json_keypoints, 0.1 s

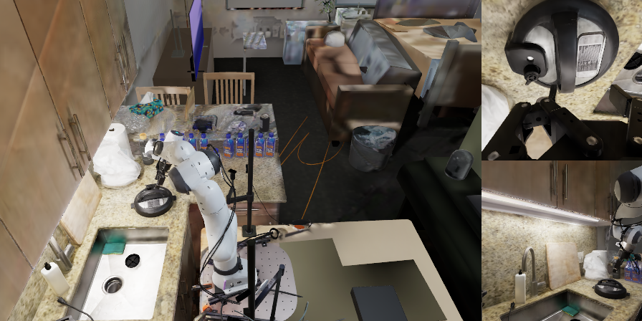R 346 -485 323, 41 7 -91, -13 99 1, 65. Camera 17 964 1626, -7 -77 -63, -100 10 0
{"arm": {"points": [296.0, -492.9, 431.8, 351.2, -527.3, 322.3, 339.9, -442.8, 323.2]}}

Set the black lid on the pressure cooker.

{"arm": {"points": [298.1, -502.8, 429.7, 355.7, -536.8, 321.4, 343.4, -452.6, 321.8]}}
